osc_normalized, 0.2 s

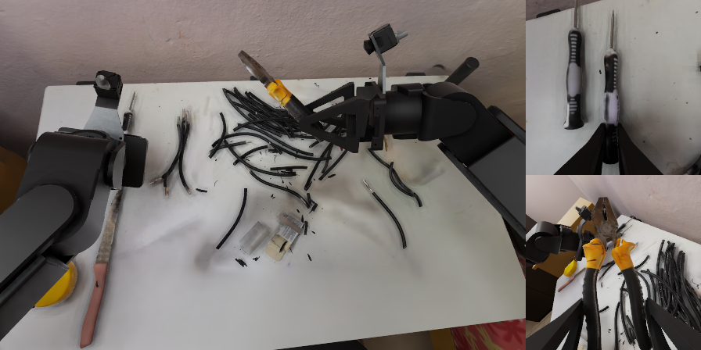R 541 -41 104, 15 94 -30, 72 -31 -62, 59. L 539 241 15, 47 9 -88, -12 -98 -17, 12. Camera 329 79 459, 34 -12 -93, -9 -99 10

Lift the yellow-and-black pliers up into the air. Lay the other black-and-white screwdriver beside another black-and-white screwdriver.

[-0.127, 0.086, 0.066, 0.306, 0.174, -0.061, 0.62, 0.002, -0.003, -0.021, -0.003, -0.011, -0.001, 0.39]
